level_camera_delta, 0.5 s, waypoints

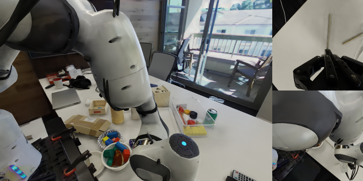R 120 606 225, 2 100 1, -3 -1 100, 4. Camera 655, -1 46 89, 100 2 0

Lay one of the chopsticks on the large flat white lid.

R511461686493428497496
